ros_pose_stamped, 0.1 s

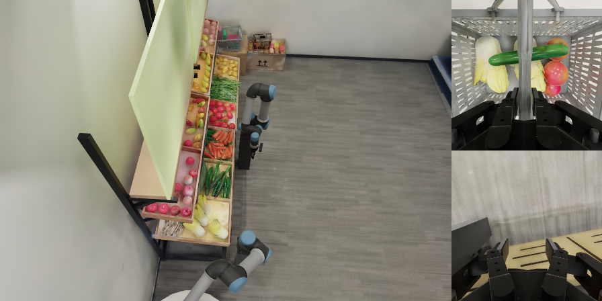R -61 -283 310, -4 7 -100, 18 98 6, 50. L 389 1281 320, 1 0 -100, -44 90 -1, 17. Camera 146 1296 2679, 2 -56 -83, -100 -5 1
right_pose: {position: {x: -0.0609, y: -0.2826, z: 0.3099}, orientation: {x: -0.088, y: -0.995, z: -0.032, w: 0.021}}
right_gripper: {position: 0.0498}
left_pose: {position: {x: 0.3895, y: 1.2807, z: 0.3197}, orientation: {x: -0.228, y: 0.974, z: -0.003, w: 0.003}}
left_gripper: {position: 0.0173}

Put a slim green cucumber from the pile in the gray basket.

right_pose: {position: {x: -0.0609, y: -0.2827, z: 0.3098}, orientation: {x: -0.089, y: -0.995, z: -0.032, w: 0.021}}
right_gripper: {position: 0.0500}
left_pose: {position: {x: 0.3884, y: 1.2799, z: 0.3011}, orientation: {x: -0.228, y: 0.974, z: -0.004, w: 0.002}}
left_gripper: {position: 0.0003}
